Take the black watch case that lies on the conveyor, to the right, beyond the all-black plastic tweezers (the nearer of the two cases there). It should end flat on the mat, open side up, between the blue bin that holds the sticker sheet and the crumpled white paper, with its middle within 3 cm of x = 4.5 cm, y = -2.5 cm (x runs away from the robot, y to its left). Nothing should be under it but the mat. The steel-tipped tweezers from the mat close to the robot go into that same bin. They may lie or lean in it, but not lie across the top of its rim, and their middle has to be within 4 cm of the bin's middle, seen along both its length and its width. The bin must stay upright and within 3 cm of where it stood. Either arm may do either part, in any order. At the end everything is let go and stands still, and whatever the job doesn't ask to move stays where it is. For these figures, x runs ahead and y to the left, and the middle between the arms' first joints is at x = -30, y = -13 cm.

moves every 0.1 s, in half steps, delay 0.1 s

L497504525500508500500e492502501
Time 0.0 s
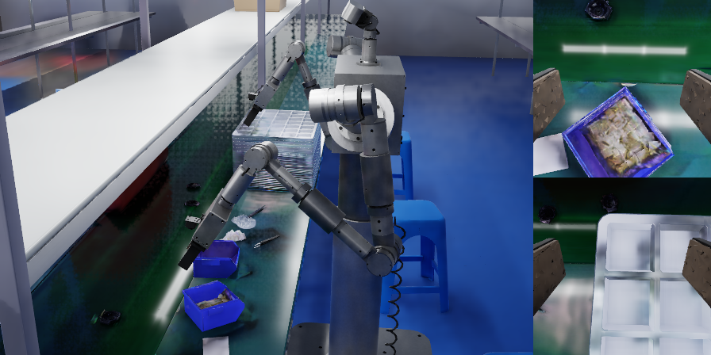C521 R482652807445583507512499599078e562669805 L451677587446584505512501599078e563668567

L493514596502532498500e466508505
L497524684503564494500e433516511
L517528754501592494500e402518520
L554526789497612494500e381516531
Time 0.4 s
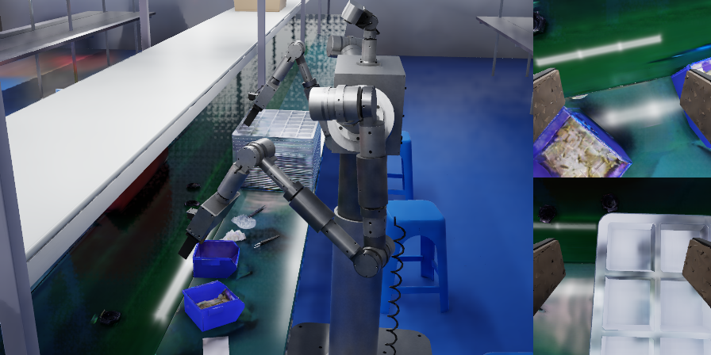C521 R482652807445583507512499599078e562669805 L452682622457586528552498585078e551670570

L599526791492626497500e366508539
L637530762486632502500e361498546
L664542707480630505500e366486551
L665552645477622505500e374476554
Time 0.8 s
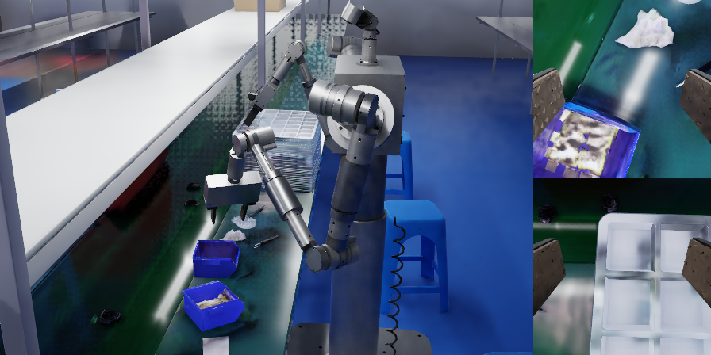C521 R482652807445583507512499599078e562669805 L475688673490589545598502517078e528670578

L645560585473608506500e388470554
L610560539475588508500e408468549
L574548510478566505500e432472536
L538530499486538504500e459482524
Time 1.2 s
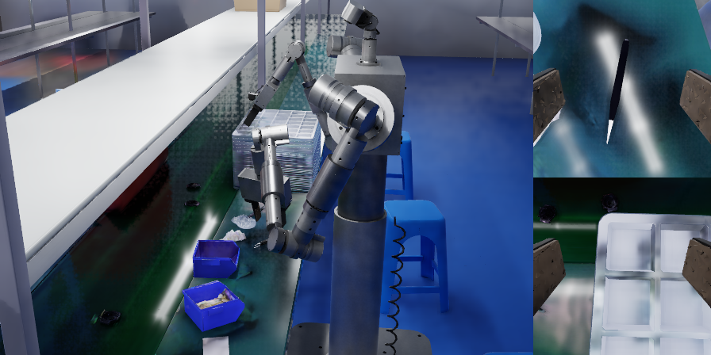C521 R482652807445583507512499599078e562669805 L506701689515596523581501441078e507665588

L512512498494512503500e485492508
L502504500
hold
hold
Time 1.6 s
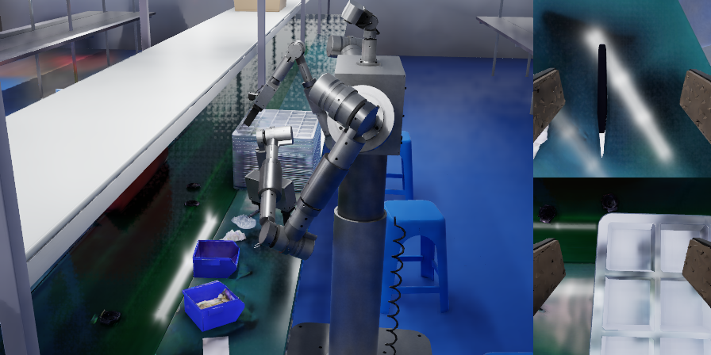C521 R482652807445583507512499599078e562669805 L507703689515597519577501436078e503663590

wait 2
L491508495498500502460
L481512493495500505460
L477514493493502505466
L477514495493502505484
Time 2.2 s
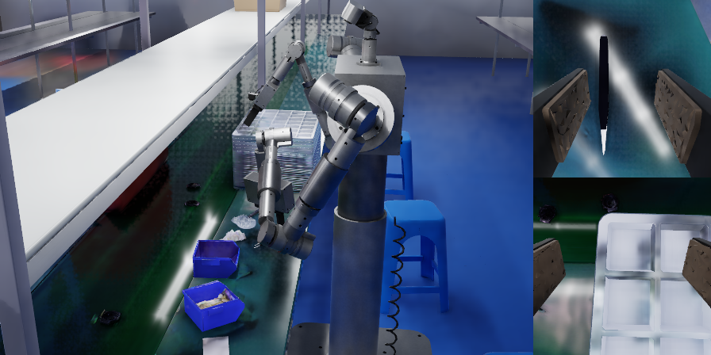C521 R482652807445583507512499599078e562669805 L505705688513598516577500436034e502663590

L479514495493500507493
L479514493493500507500
L479516493493502507500
L479518493491502507500
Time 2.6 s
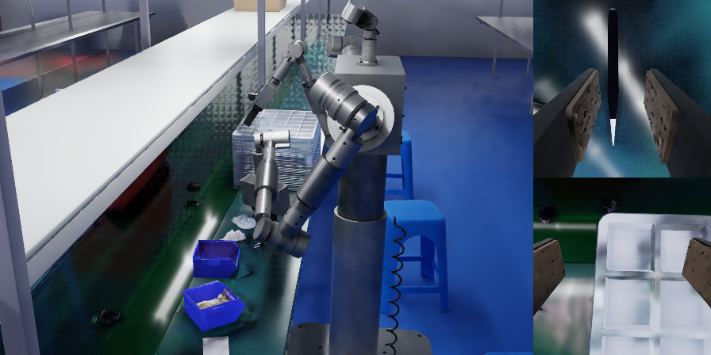C521 R482652807445583507512499599078e562669805 L500708687509599511577500436028e500661592

L485520496489500508500
L490522497489500510500
L494524499489502510500
L498526498491502509500
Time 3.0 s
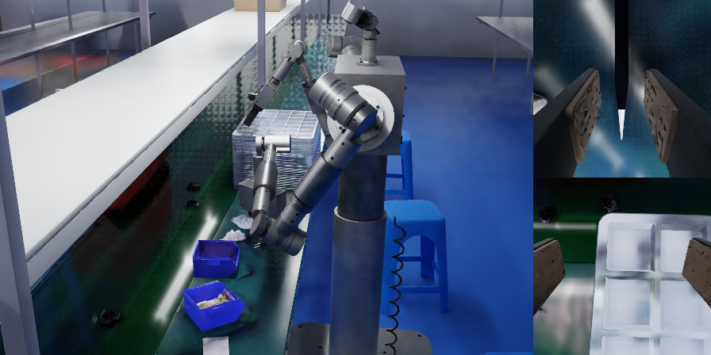C521 R482652807445583507512499599078e562669805 L497712685503600504576500435028e498660594

L500520500495500505500
L500512500
L500506500500500500479
L500502500500500500479
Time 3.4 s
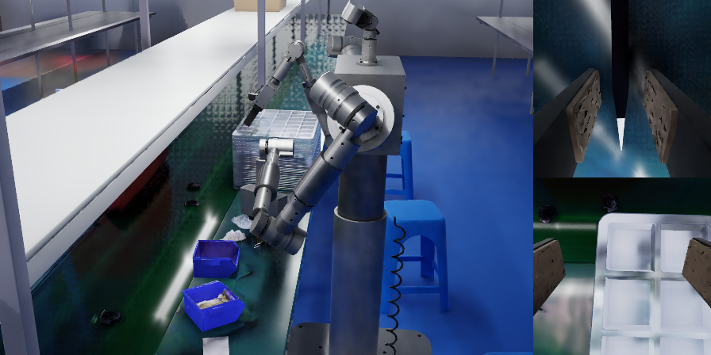C521 R482652807445583507512499599078e562669805 L497716685500600500576500435021e498660596

L500500500500500500494
hold
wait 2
L500482500
L500464500
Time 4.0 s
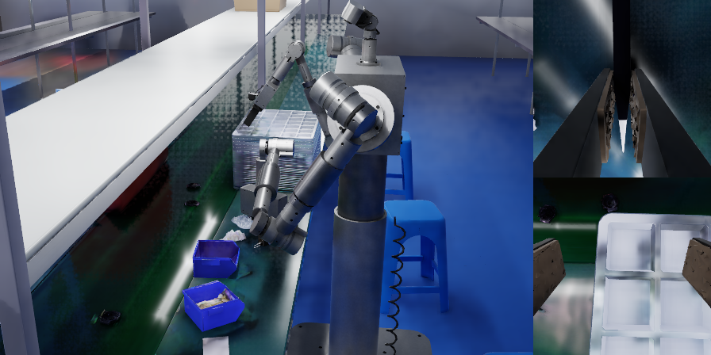C521 R482652807445583507512499599078e562669805 L497715684500600500576500435009e497660596

L490438489500506500500
L483418478500510500500
L468422462502512500500
L457434449500514500500
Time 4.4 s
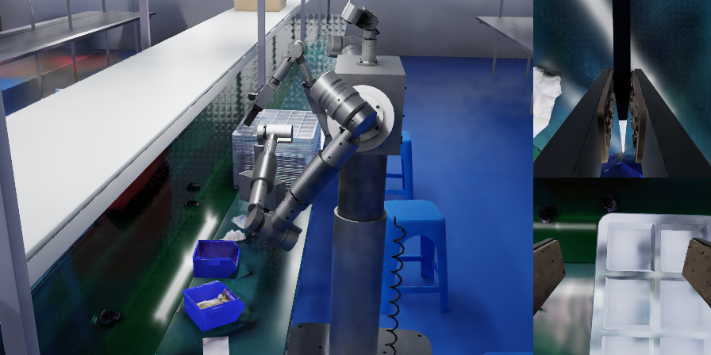C521 R482652807445583507512499599078e562669805 L495700681501600501571500430009e494658596

L471464468500506502500
L491490493
hold
hold
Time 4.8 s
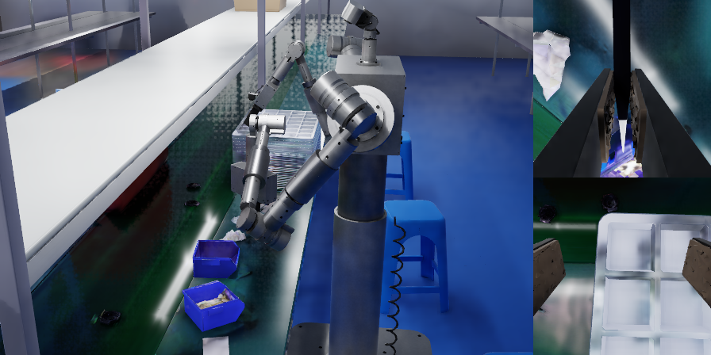C521 R482652807445583507512499599078e562669805 L490695676499600500569501428009e490656592

hold
L483504482500500498500e498500482
L438510434e493496432
L394516379500498498500e493490380
L375514342e500480353
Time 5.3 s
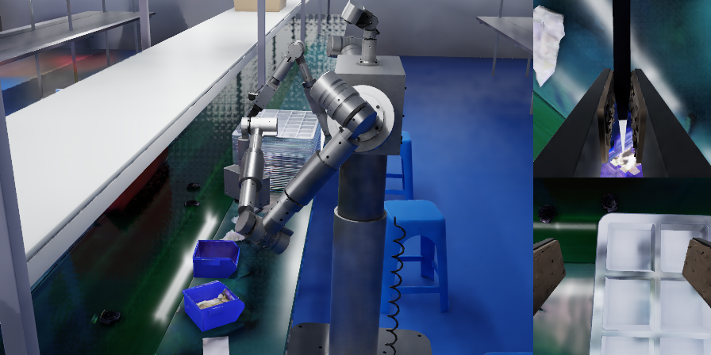C521 R482652807445583507512499599078e562669805 L478697664501600501569500427009e490655581

L392504345498498500500e507474364
L428498391498500502500e507478408
L471498453e505490461
L497500490
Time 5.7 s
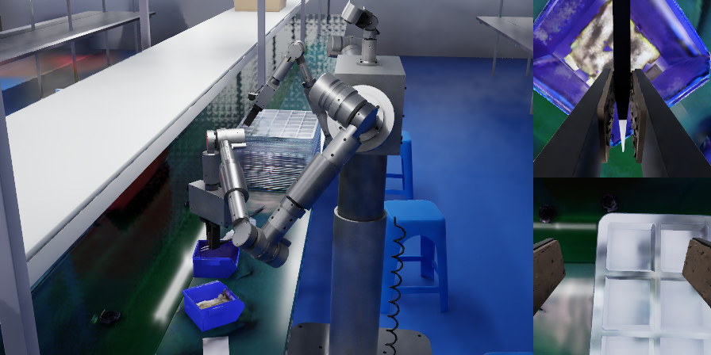C521 R482652807445583507512499599078e562669805 L462697642500600500569500428009e490651561

hold
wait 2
L497512505
L493522509
L497514506
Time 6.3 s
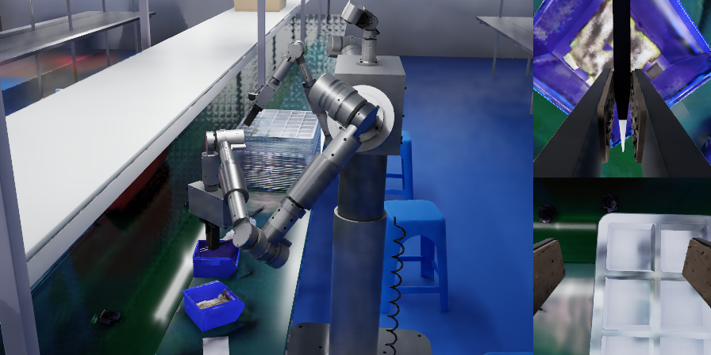C521 R482652807445583507512499599078e562669805 L462698642500600501569501428009e490651561

L499516504
L497524505500502500500
L499518504
L500516502
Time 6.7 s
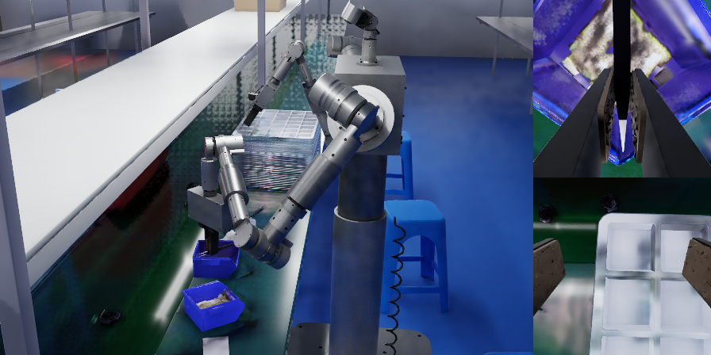C521 R482652807445583507512499599078e562669805 L462702643500600500569500427009e491652561

L500524500500502500500
L500518498
L500518498
L500524500500502500500
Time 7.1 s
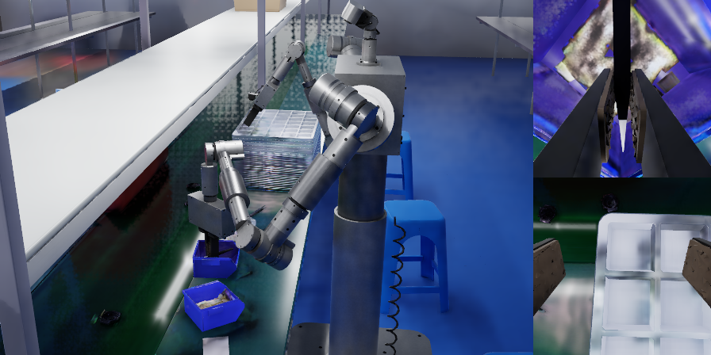C521 R482652807445583507512499599078e562669805 L462706644500600501568501427009e492652561

L502518500
L500518500
L500524500500502500500
L502518500
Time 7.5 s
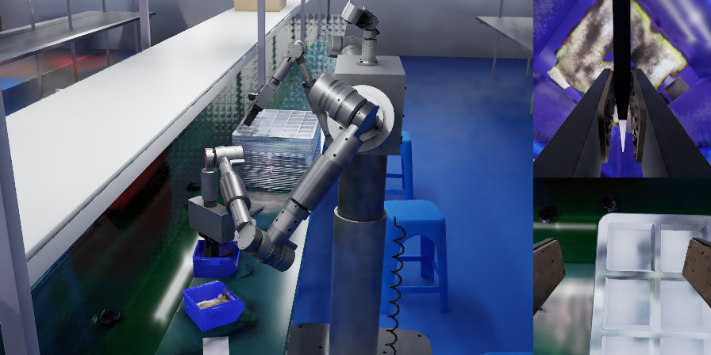C521 R482652807445583507512499599078e562669805 L462710644500600501567501426009e493653560

L500514500
L500514500
L500510500500500500514
L500504500500500500514
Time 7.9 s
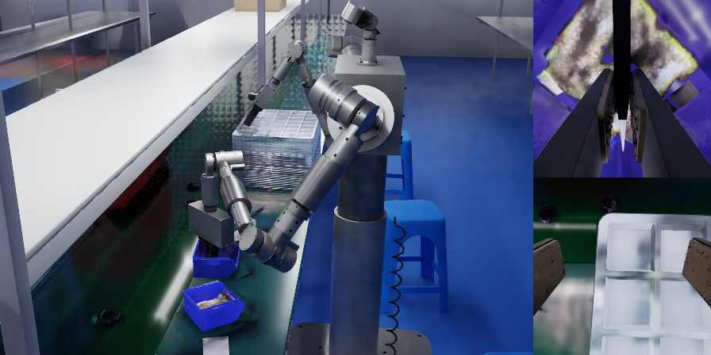C521 R482652807445583507512499599078e562669805 L461713644499600500567501426017e494653560

L500500500500500500505
hold
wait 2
L500478500
L500456498
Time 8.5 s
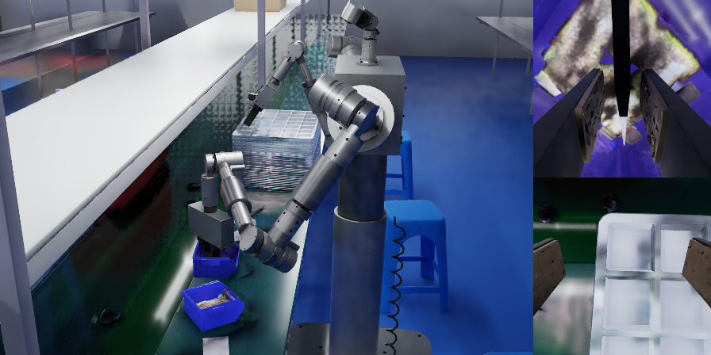C521 R482652807445583507512499599078e562669805 L462713643500600500567500426023e493653560

L500426498
L497402494
L497410466514500500500
L499426437530500498500
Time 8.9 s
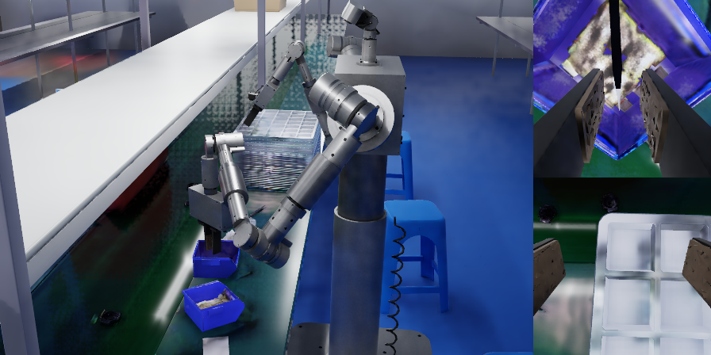C521 R482652807445583507512499599078e562669805 L462697643500600503566502425023e492651558

L503434419533500493500
L501434417533498493500
L499450436526498496500
L502468455516498498500
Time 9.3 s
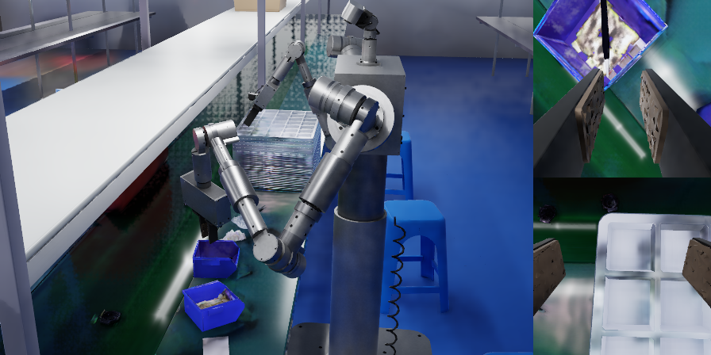C521 R482652807445583507512499599078e562669805 L462683627503597526566517427023e502648540

L503484479508498499500
L501496494
hold
hold
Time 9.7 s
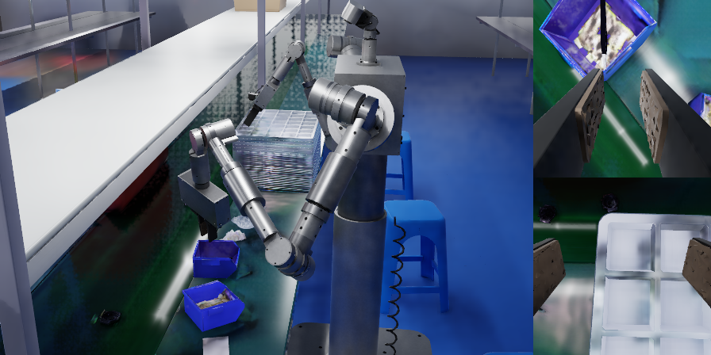C521 R482652807445583507512499599078e562670803 L462680624504595531567521429023e508648535

hold
R475508467496490503500e498506470
R424522387488466512500e495516406
R392524317482450519500e498516357
R417514336484458516500e499506379
R465504420491482507500e502500443
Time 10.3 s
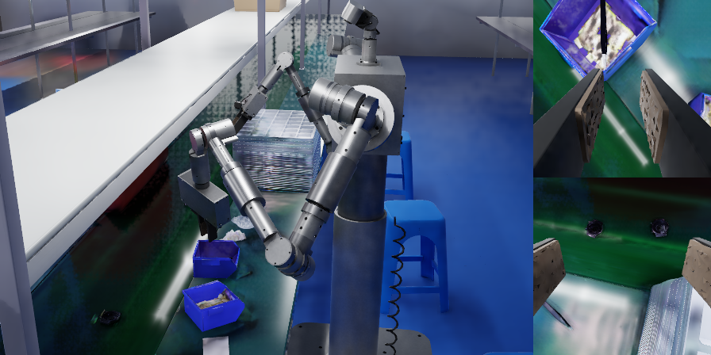C521 R465655778438577483483508598078e561672787 L462680624504595531567521429023e508648535

R494500483
hold
hold
hold
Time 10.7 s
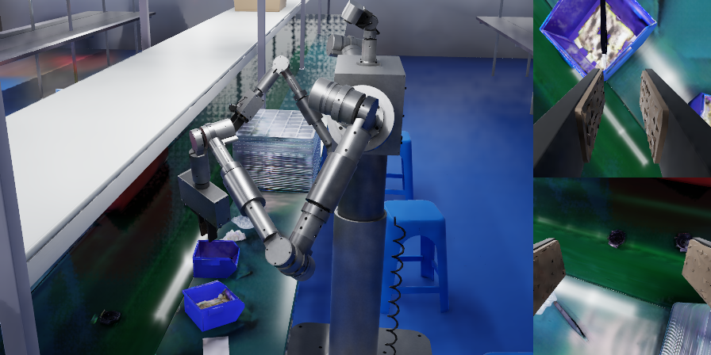C521 R464655776438576481482509598078e561672781 L462680624504595531567521429023e508648535

R490510499e502500498
R461536497497506496500e499500492
R430572491497512490500e494500485
R410606480498514486500e487498478
R407632468502512486500e486498474
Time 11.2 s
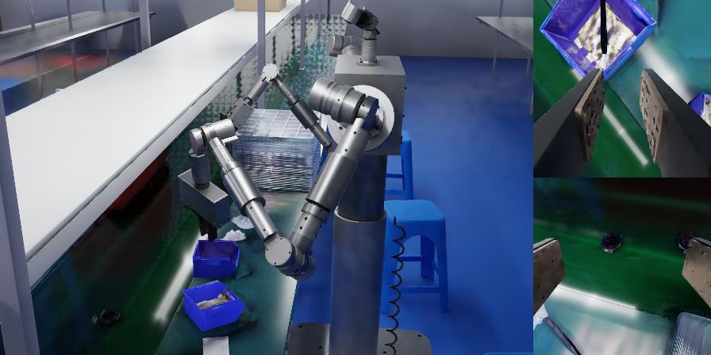C521 R454666776440579485489511599078e560672779 L462680624504595531567521429023e508648535

R413646457508510485500e488498473
R428648449514506486500e486496474
R446634447515502490500e489498477
R466606456513500494500e494498483
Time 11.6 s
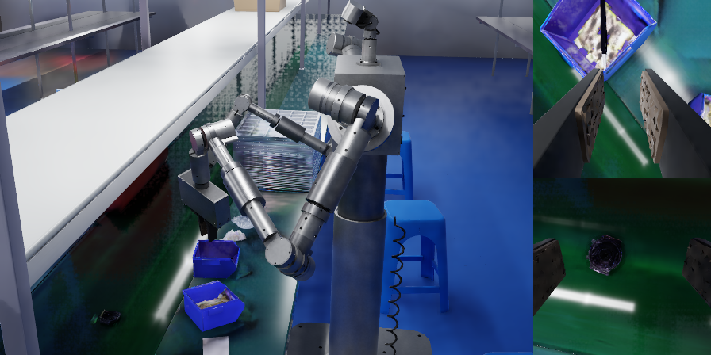C521 R437696767448585494497505600078e558671774 L462680624504595531567521429023e508648535

R482564472510498497500e496498488
R492524489e497500496
R497502496
hold
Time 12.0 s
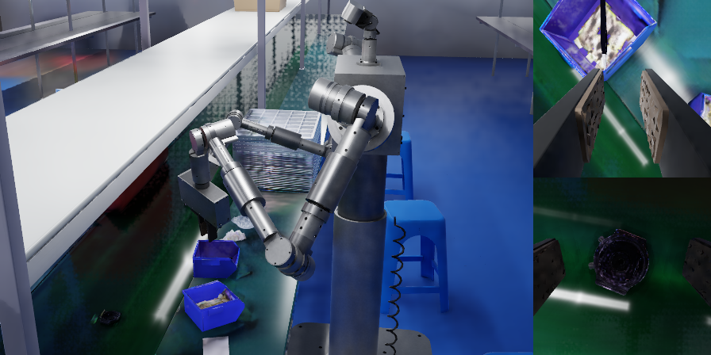C521 R433708762450587498496500600078e557671772 L462680624504595531567521429023e508648535

hold
hold
R494510499500500500488
R488520498500500500488
R492526497500500500495
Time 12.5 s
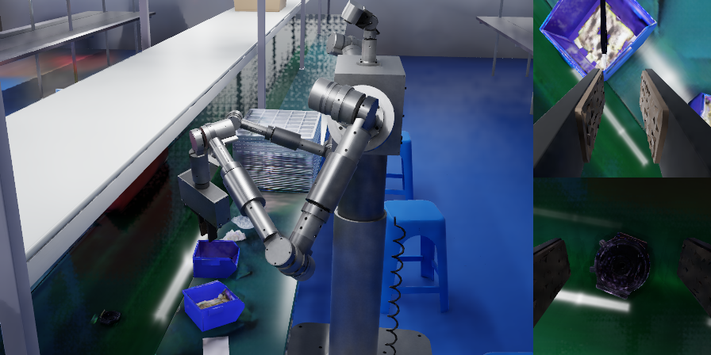C521 R432710761450587498496500600067e556671772 L462680624504595531567521429023e508648535

R496526499
R498520500
R500514500
R500506500500500500465
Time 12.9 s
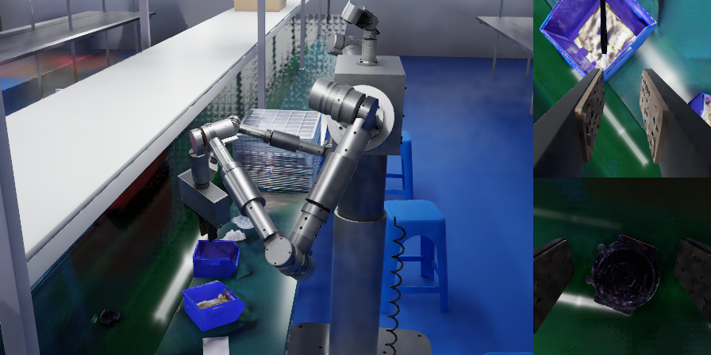C521 R431713761449586498496500600066e556671772 L462680624504595531567521429023e508648535

R500502500500500500465e499502510
R500500500500500500483
R500500500500500500489
R500500500500500500489
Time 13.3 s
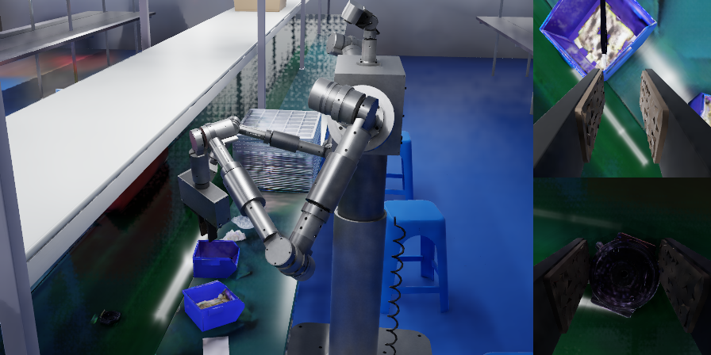C521 R431713761449586498496500600043e556671773 L462680624504595531567521429023e508648535

R500500500500500500489
R504482499
R508464499
R533448487501500504490
R557440476499500508490
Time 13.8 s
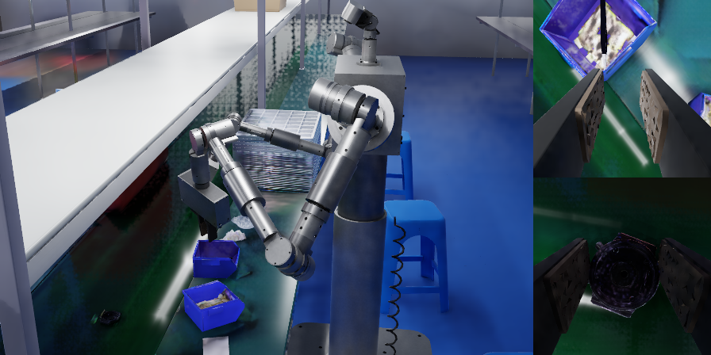C521 R433709761449586499496499600043e558671773 L462680624504595531567521429023e508648535

R570444466499500508490
R570448466499500508490
R540470480e538502509
R511494494e509504519
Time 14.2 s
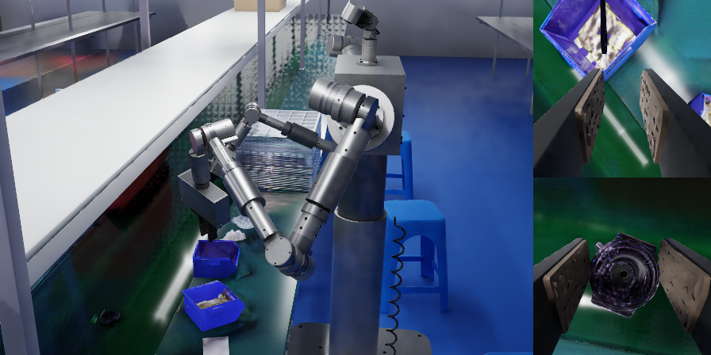C521 R445697755444583497496500600043e569671769 L462680624504595531567521429023e508648535

hold
hold
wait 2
R500502470498498500490e497500496
R501506391494492497490e479498483
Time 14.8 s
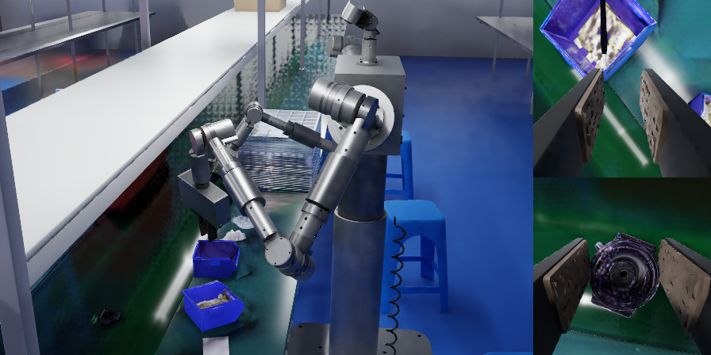C521 R446697753444583497496500600043e568671770 L462680624504595531567521429023e508648535

R512510298489482491490e459496467
R534508233491474491490e443490453
R560506219497474492490e438486448
R581508242503474495490e438482448
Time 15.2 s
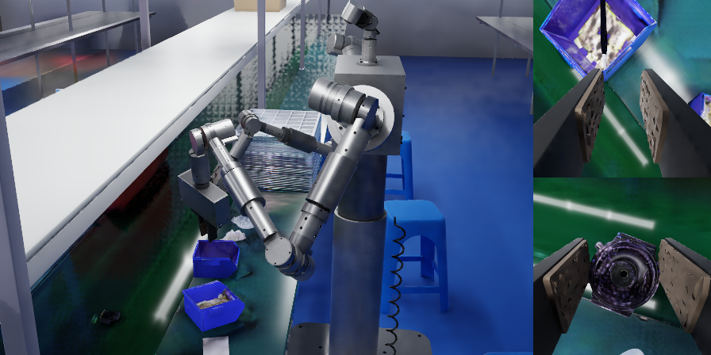C521 R451700711450585486484507599043e561670764 L462680624504595531567521429023e508648535

R587510294510478501490e447482453
R575510356513484504490e458482461
R545506419511490505490e474488475
R516502470504496501490e488494489
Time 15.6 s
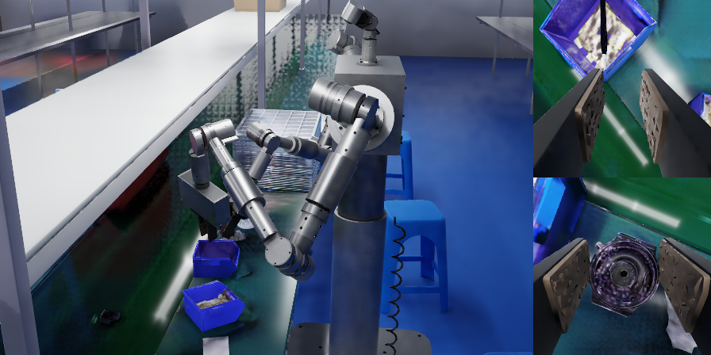C521 R468702672452586484471501596043e552667756 L462680624504595531567521429023e508648535

R501500496
hold
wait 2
R500510500
R500520500
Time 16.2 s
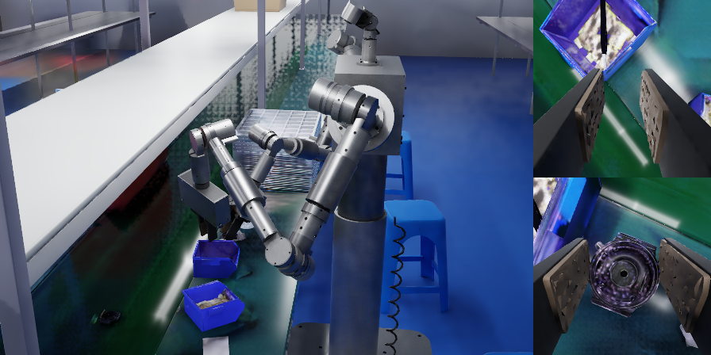C521 R469702670452586485470500595043e550667755 L462680624504595531567521429023e508648535

R500524500e477504523
R500526500e468502529
R496524503
R500524500
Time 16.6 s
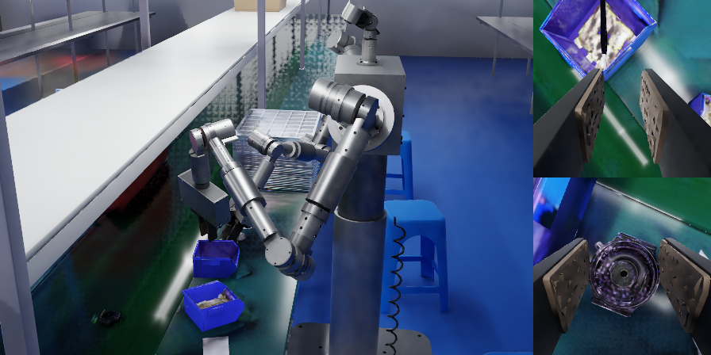C521 R469707670452587485470500595043e547667758 L462680624504595531567521429023e508648535

R502526500
R500526500e479500521
R500518502e471498522
R496510503
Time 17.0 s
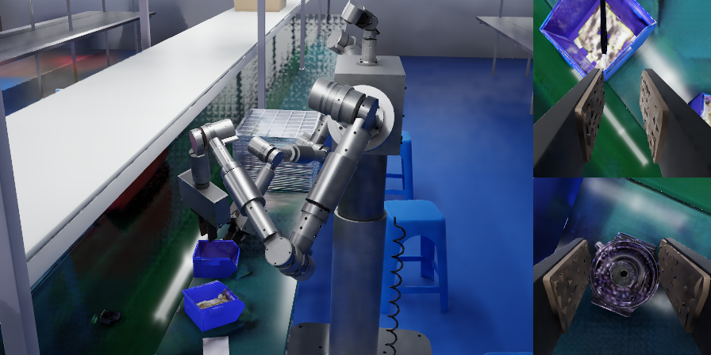C521 R469713670452587485470500596043e546667761 L462680624504595531567521429023e508648535

R498504500500500502514
R500502500500500500512
hold
hold
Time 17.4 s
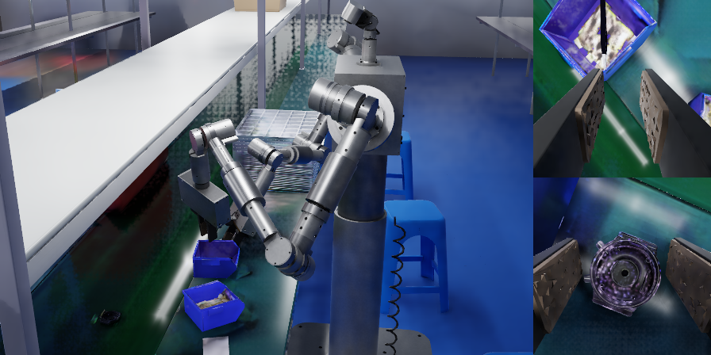C521 R469714670452586485470500595054e544667762 L462680624504595531567521429023e508648535

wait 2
R500482500
R500464500
R508432501e470490502
R517408504e462488501
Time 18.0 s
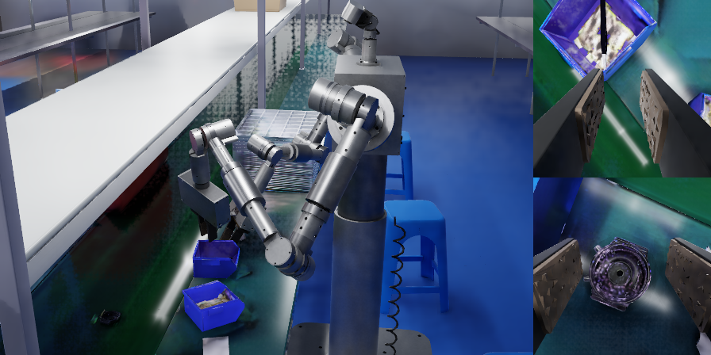C521 R470706671453587486471500596054e542667761 L462680624504595531567521429023e508648535

R519408505
R523420507
R515456504
R504488499e490498503
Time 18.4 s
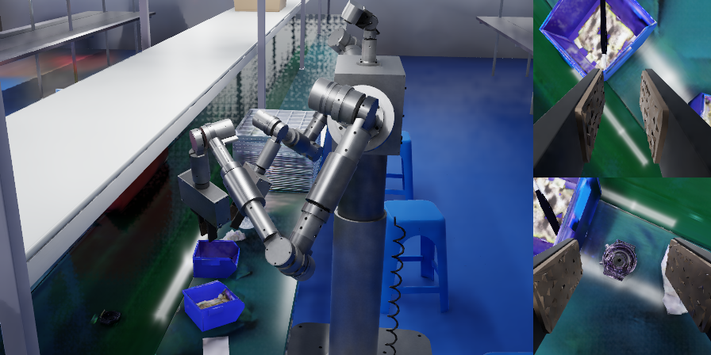C521 R474690672452586485470500595054e537665761 L462680624504595531567521429023e508648535

Re491498505
hold
hold
hold
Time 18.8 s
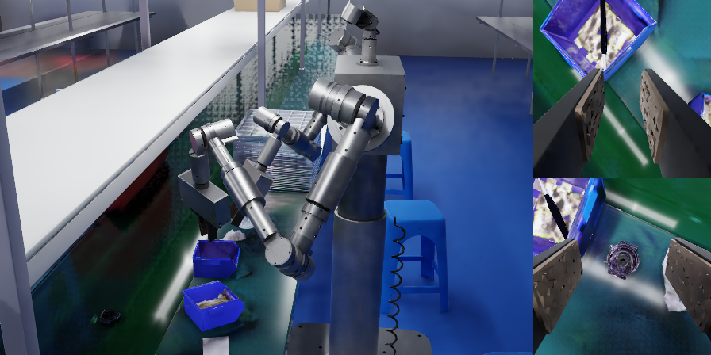C521 R474690672452586485470500595054e537664760 L462680624504595531567521429023e508648535

hold
hold
hold
hold
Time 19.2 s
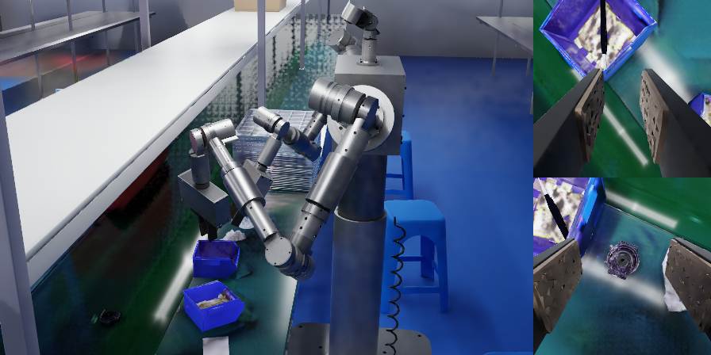C521 R474690672452586485470500595054e537664760 L462680624504595531567521429023e508648535

hold
hold
hold
hold
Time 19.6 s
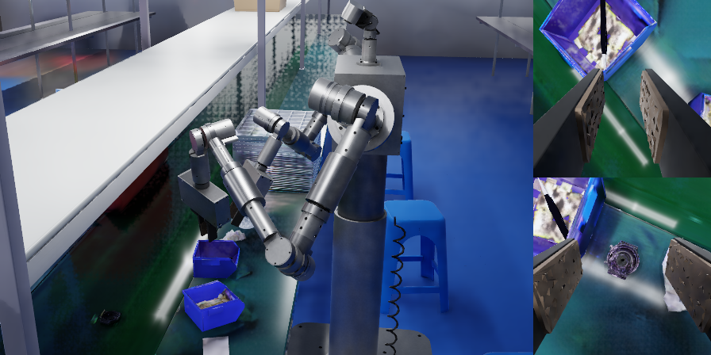C521 R474690672452586485470500595054e537664760 L462680624504595531567521429023e508648535

hold
hold
hold
hold
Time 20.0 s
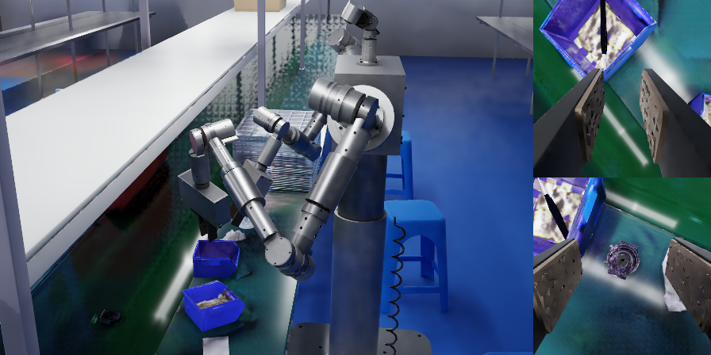C521 R474690672452586485470500595054e537664760 L462680624504595531567521429023e508648535

done
